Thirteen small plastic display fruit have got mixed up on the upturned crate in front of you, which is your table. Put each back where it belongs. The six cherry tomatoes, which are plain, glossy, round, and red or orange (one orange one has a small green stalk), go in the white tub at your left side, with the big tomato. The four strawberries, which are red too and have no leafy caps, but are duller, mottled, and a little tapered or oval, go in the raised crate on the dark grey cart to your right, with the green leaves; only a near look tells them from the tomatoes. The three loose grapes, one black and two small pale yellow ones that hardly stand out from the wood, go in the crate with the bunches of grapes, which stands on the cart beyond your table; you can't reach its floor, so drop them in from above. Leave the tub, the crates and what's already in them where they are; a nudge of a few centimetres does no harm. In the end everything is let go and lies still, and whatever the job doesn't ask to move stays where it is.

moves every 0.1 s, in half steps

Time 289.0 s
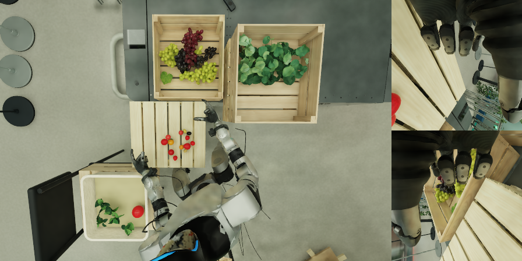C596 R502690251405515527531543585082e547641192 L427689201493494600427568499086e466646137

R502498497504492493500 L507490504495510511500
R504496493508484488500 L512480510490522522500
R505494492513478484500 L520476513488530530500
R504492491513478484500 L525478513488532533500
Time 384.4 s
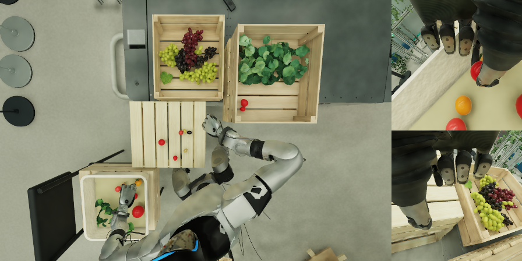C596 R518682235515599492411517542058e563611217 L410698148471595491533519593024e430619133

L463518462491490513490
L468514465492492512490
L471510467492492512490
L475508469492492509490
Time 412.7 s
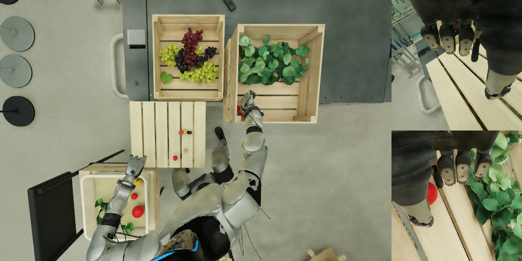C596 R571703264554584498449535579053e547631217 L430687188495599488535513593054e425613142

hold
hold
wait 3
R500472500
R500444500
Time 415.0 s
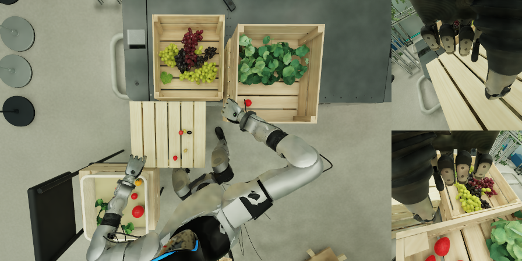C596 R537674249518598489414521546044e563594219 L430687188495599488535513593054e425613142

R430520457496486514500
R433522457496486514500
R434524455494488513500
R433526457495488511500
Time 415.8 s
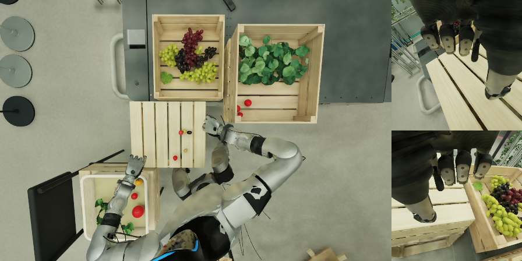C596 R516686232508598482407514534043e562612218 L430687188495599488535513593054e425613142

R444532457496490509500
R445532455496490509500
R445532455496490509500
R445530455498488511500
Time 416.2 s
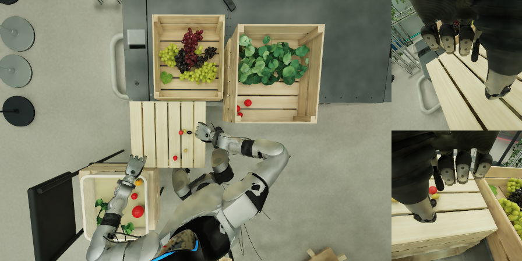C596 R507693224505598478405511528043e558622216 L430687188495599488535513593054e425613142

R445530455498490511500
R445530453496490509500
R443528452496490509500
R444526450496490509500
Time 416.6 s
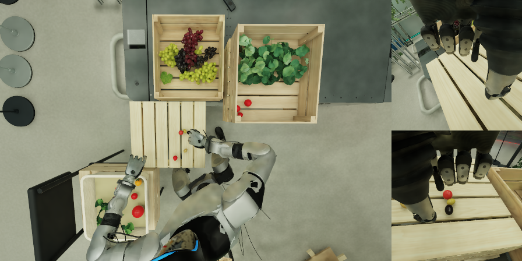C596 R498699215502597476403508523043e553630213 L430687188495599488535513593054e425613142

R444522447496490509500
R442520446496490509500
R460508467500492507500
R463504469500494507500
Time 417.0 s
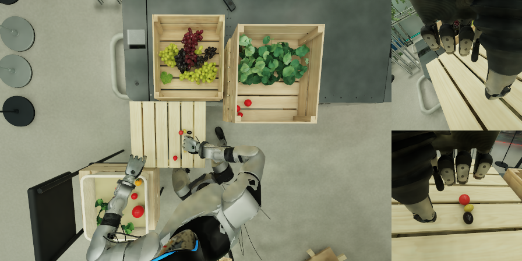C596 R492704207501597474402506519043e547636209 L430687188495599488535513593054e425613142

R461502465499494509500
R456502462497494508500
R469498475500496507500
R473494480500496507500
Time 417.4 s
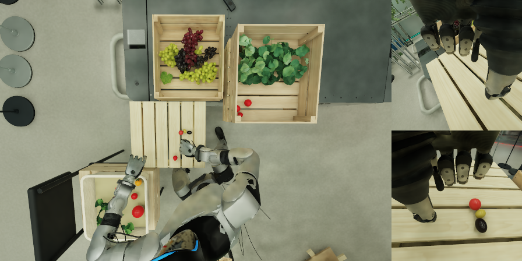C596 R487705203500596474402505517043e544639207 L430687188495599488535513593054e425613142

R472492477497496508500
R470492473497496508500
R472490477497496508500
R473490480498496506500
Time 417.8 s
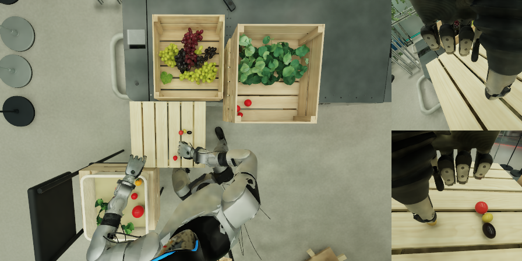C596 R485706200499596473401504516043e542640206 L430687188495599488535513593054e425613142

R474490481498496506500
R474490481498496506500
R474490481497496508500
R476490485497498508500
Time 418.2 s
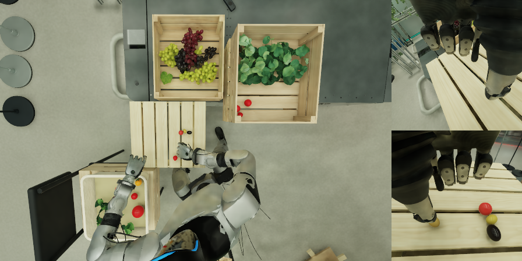C596 R484706198500596473401504515043e541641205 L430687188495599488535513593054e425613142

R480488490498498506500
R482486491500498507500
R482486491499498509500
R480486490497498508500
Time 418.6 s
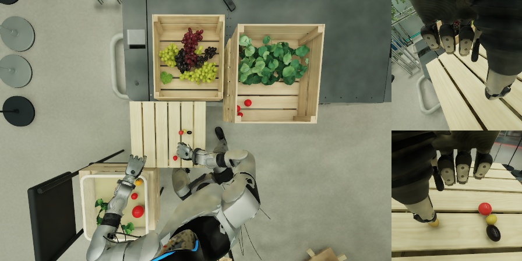C596 R483706198499596473401504515043e540641205 L430687188495599488535513593054e425613142

R482486488497498508500
R487490491497498505500
R491494496
R495496497
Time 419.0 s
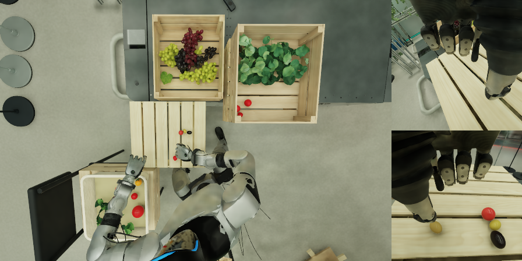C596 R482705197498596472401502514043e540641205 L430687188495599488535513593054e425613142

hold
hold
hold
hold
R506520499
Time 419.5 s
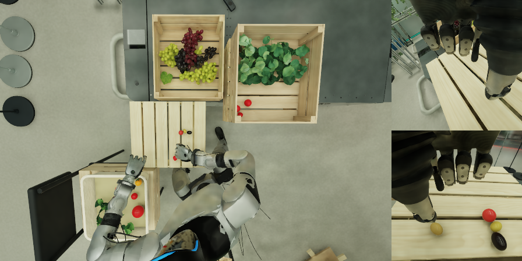C596 R481705197497596472401501514043e540641205 L430687188495599488535513593054e425613142

R510538495
R514554493
R518560490
R516558494
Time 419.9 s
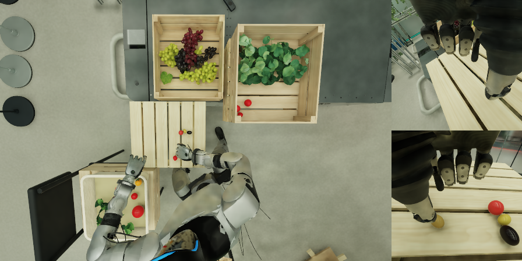C596 R481713196496596473401500514043e536643202 L430687188495599488535513593054e425613142

R516554498
R512544503
R512536503
R512526503
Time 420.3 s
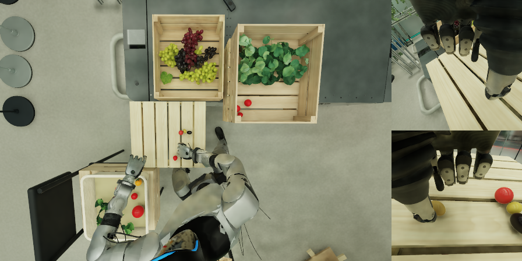C596 R482720196496596473401500514043e530644199 L430687188495599488535513593054e425613142

R511518502
R508512503501502498484
R506510502501502498484
R506508502501500498467
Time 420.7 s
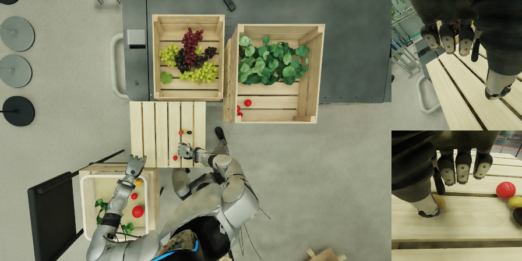C596 R483721196497596473401500514021e527645198 L430687188495599488535513593054e425613142

R506506502498500499474
R504502500498500499490
R504502498498502499490
R503502499500502500490
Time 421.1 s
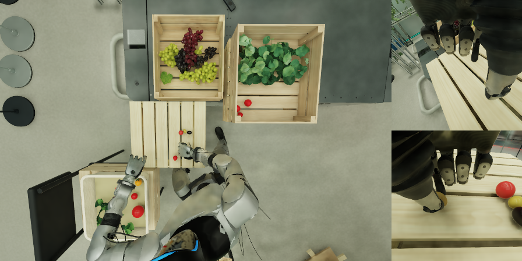C596 R483722196497596473401500514013e528644198 L430687188495599488535513593054e425613142

R504486500
R504468500
R494436494
R489416491
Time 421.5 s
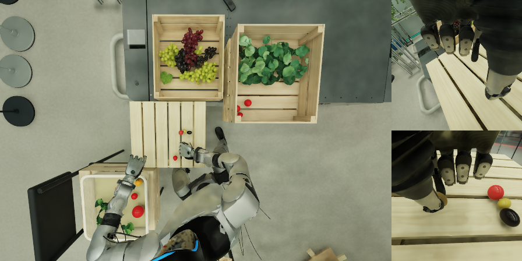C596 R484716197498596473401502516013e534643201 L430687188495599488535513593054e425613142

R483434486497496505490
R485464490
R494490494
R498496496
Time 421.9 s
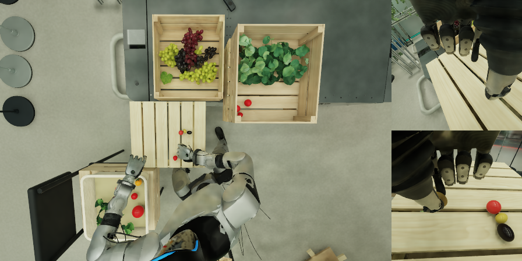C596 R483710196497596472401501515013e539642203 L430687188495599488535513593054e425613142

R499498497
hold
hold
hold
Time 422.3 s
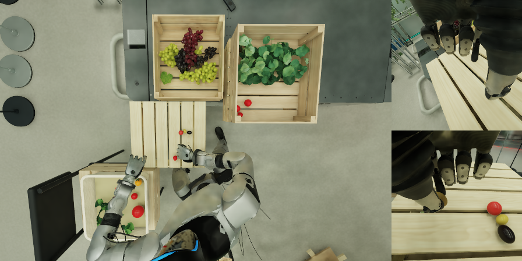C596 R482709196496596472401501514013e539642203 L430687188495599488535513593054e425613142

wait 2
R509500527504504498490
R516500556509508497490
R520500577510512495490
R517498580510514495490
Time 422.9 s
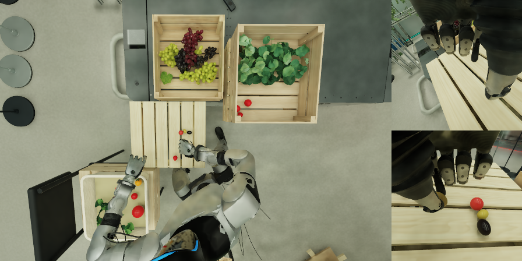C596 R486709205498597478402502517013e540640206 L430687188495599488535513593054e425613142

R520498580510514495490
R522498581512514493490
R524498585512514493490
R524498585512514493490
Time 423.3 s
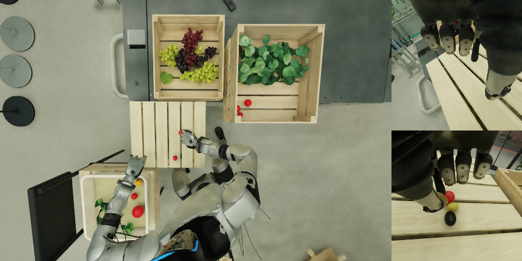C596 R489709216500599484403504523013e541639209 L430687188495599488535513593054e425613142

R526496586512516493490
R526494586512516496490
R526492588513516494490
R528492589513516494490
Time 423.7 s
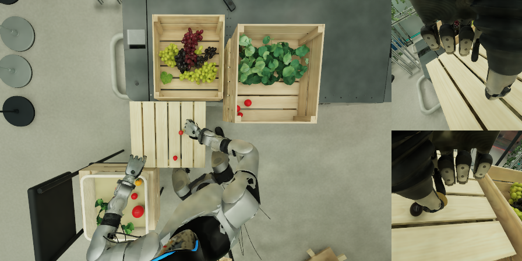C596 R494709231504600491405506532013e542636213 L430687188495599488535513593054e425613142

R528490589513516494490
R531490589513516494490
R531486589514516493490
R532484590516516494490
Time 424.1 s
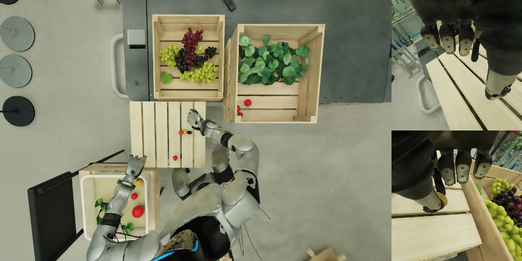C596 R499707244508600498408508539013e541634217 L430687188495599488535513593054e425613142

R532482590516516494490
R534480591516518494490
R534476591516518494490
R537474590517518492490
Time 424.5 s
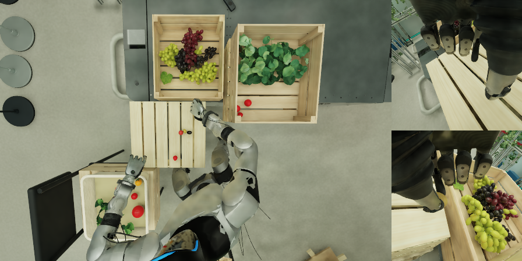C596 R503705256512599505411508545013e539633219 L430687188495599488535513593054e425613142

R538472589517518492490
R541470588517518492490
R541470584517518492490
R538470574516516494490
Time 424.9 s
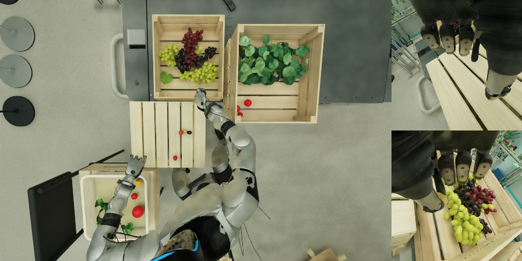C596 R509701270519597514416509553013e536631222 L430687188495599488535513593054e425613142

R532474561515514495490
R524476551511512498490
R521476545511512498490
R517478540510510499490
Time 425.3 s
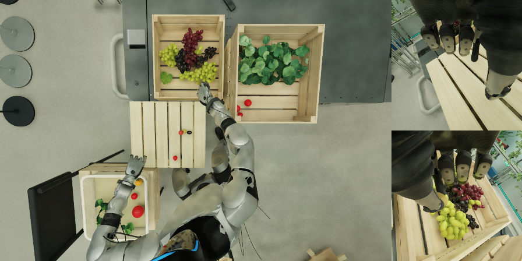C596 R513699276523596518418509557013e535630224 L430687188495599488535513593054e425613142

R516480534510510499490
R514480533508508498490
R513480532508508498490
R511480531507508500490
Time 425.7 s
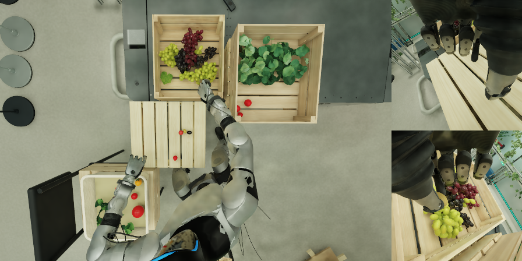C596 R514697279525595520420508560013e534630224 L430687188495599488535513593054e425613142

R512482526507506500490
R511484524506506502490
R509484523506506502490
R508484522504506500520
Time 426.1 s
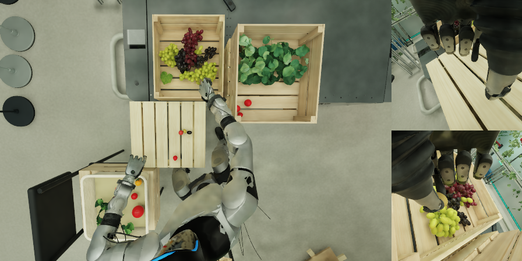C596 R516697280526594521421508561014e533630224 L430687188495599488535513593054e425613142

R503486518504504500520
R504486517503504502513
R506488516504506500500
R506488516503504502500
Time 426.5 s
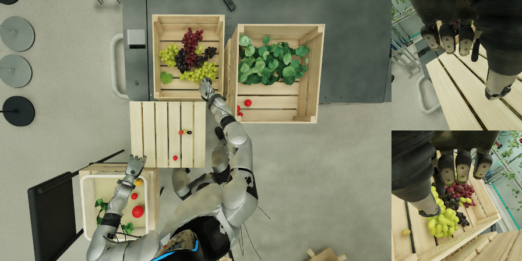C596 R516696281526594521421508561027e533630225 L430687188495599488535513593054e425613142

R506490513
R502494508
R502496504
hold
